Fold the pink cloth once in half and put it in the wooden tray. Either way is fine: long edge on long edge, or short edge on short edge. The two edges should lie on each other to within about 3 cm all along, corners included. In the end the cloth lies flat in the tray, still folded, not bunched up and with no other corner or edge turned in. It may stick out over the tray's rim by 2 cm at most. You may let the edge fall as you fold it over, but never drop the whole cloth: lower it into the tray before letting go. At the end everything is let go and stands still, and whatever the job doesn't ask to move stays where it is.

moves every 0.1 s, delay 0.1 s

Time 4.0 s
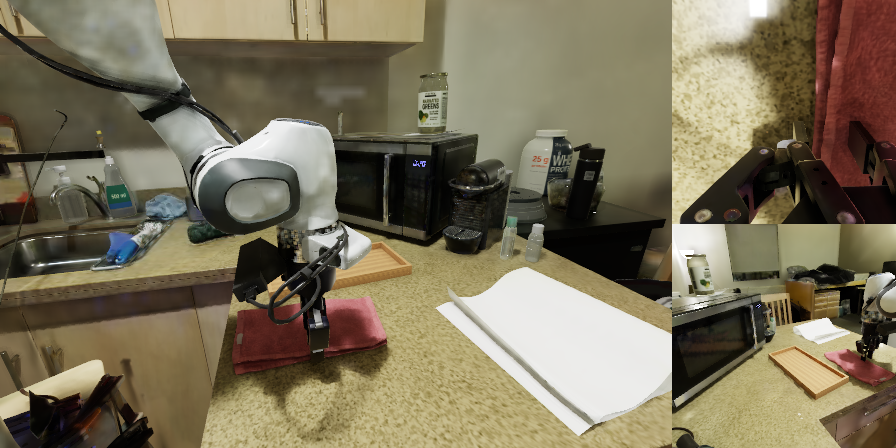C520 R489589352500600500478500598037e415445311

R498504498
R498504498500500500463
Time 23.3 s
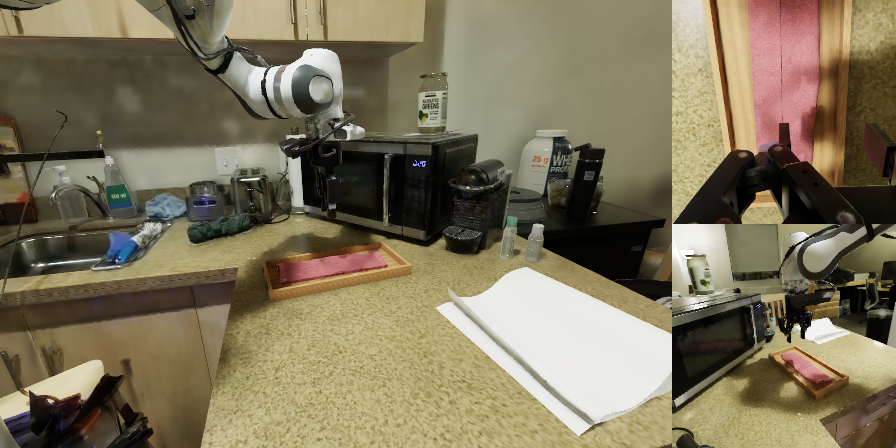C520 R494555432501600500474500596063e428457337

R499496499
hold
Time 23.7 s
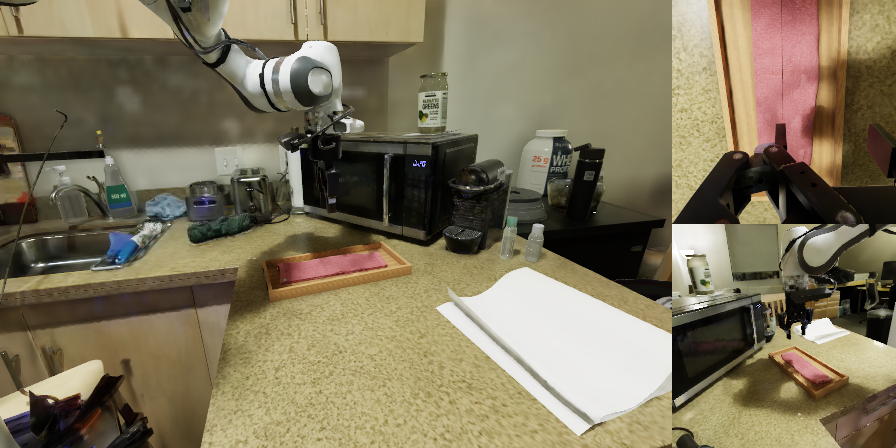C520 R494554431501600500473500596063e428456336

hold
hold
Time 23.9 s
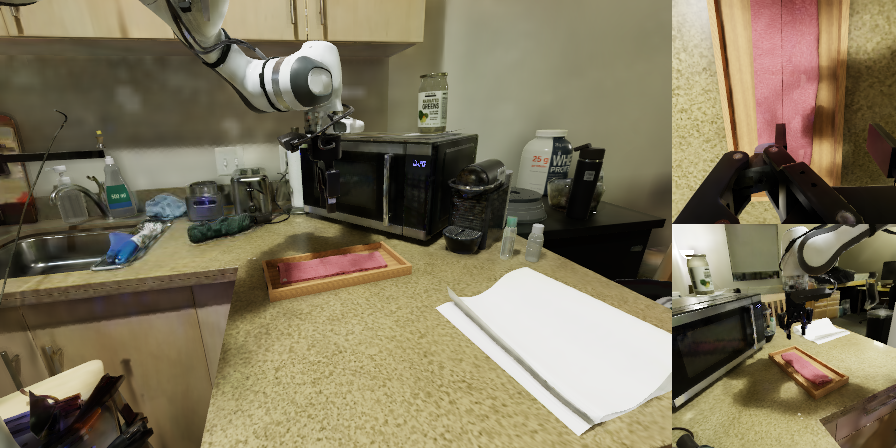C520 R494554431501600500473500596063e428456336

hold
hold
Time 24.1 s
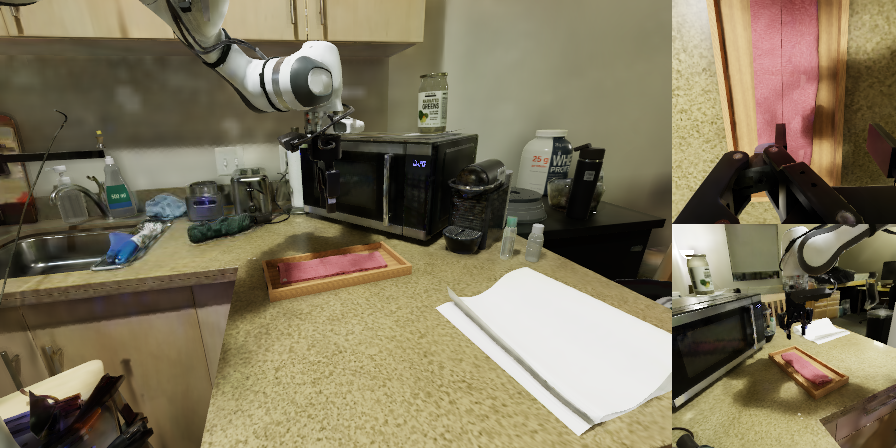C520 R494554431500600500474500596063e428456336

hold
hold
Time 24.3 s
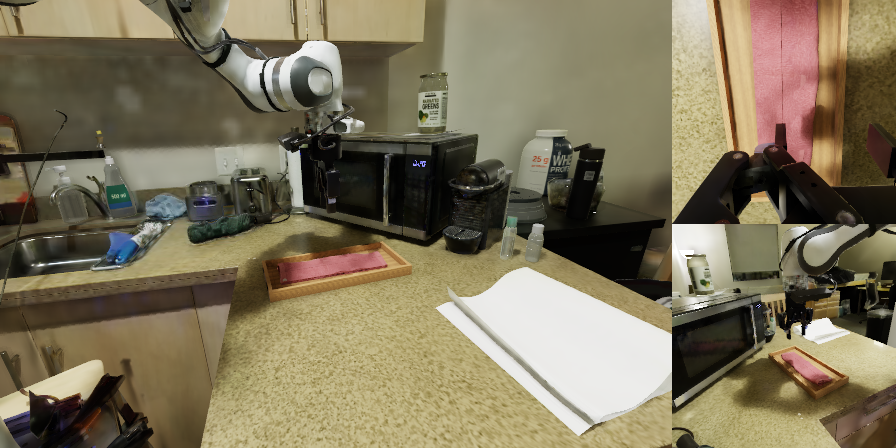C520 R494554431500600500474500596063e428456336

hold
hold
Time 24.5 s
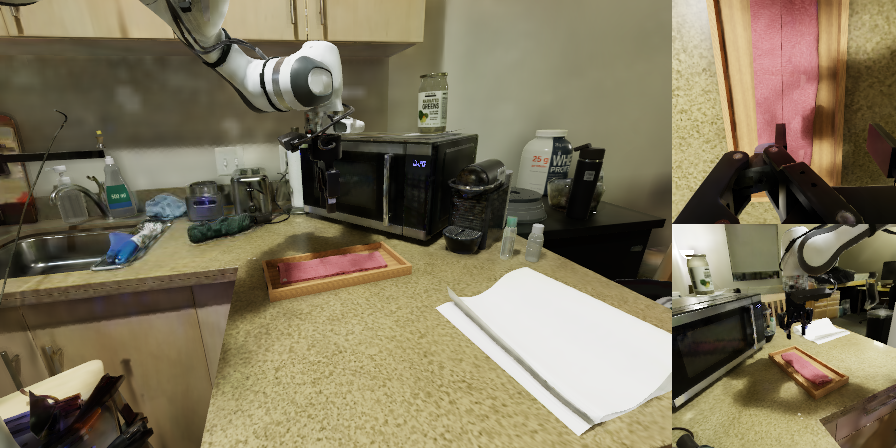C520 R494554431500600500474500596063e428456336

hold
hold
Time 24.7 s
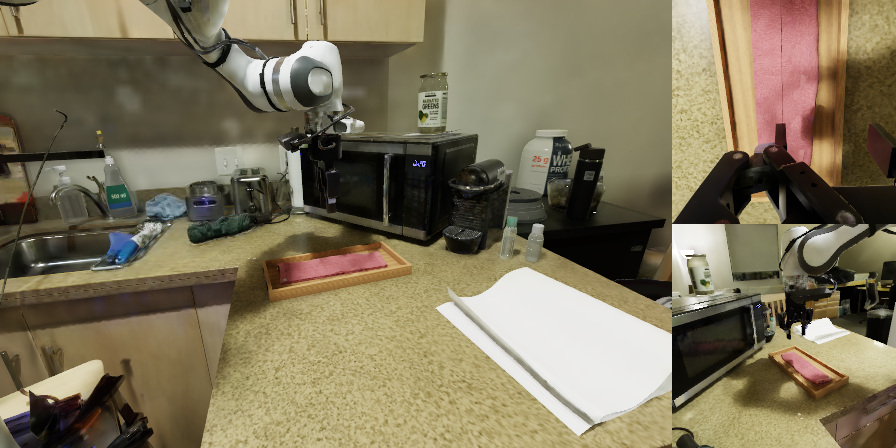C520 R494554431500600500474500596063e428456336

done
